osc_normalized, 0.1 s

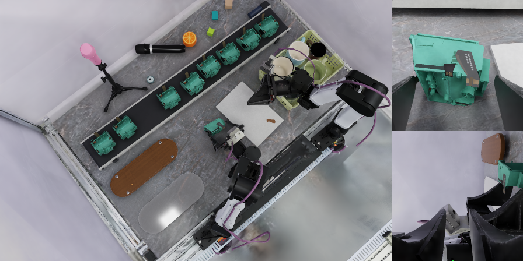R 293 -79 166, 55 84 -3, -1 -3 -100, 26. L 294 62 48, 100 0 -9, 0 -100 1, 82. Camera 138 300 1402, 15 -12 -98, -62 -78 0

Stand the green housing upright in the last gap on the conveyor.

[0.000, 0.000, 0.000, 0.000, 0.000, 0.000, 0.39, 0.003, -0.002, 0.000, 0.000, 0.000, 0.000, -0.98]
